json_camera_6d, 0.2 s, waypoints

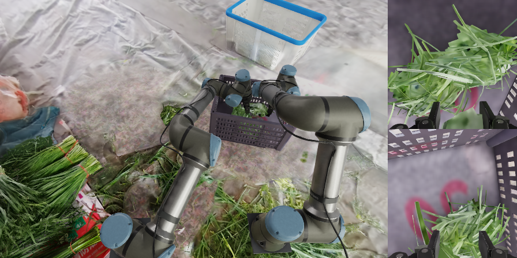R 461 -103 1332, -4 64 77, -42 69 -59, 49. L 335 -127 1369, 26 48 84, 0 -87 49, 49. Camera 1237, -1 -56 -83
{"right": {"position": [0.461, -0.103, 1.332], "rotation": [0.907, 0.348, -0.239, -0.420, 0.685, -0.595], "gripper": 0.049}, "left": {"position": [0.335, -0.127, 1.369], "rotation": [-0.966, 0.127, 0.226, 0.001, -0.869, 0.495], "gripper": 0.049}}

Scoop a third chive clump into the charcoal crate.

{"right": {"position": [0.460, -0.097, 1.341], "rotation": [0.907, 0.351, -0.231, -0.417, 0.686, -0.596], "gripper": 0.048}, "left": {"position": [0.341, -0.118, 1.375], "rotation": [-0.965, 0.118, 0.235, 0.013, -0.871, 0.491], "gripper": 0.048}}
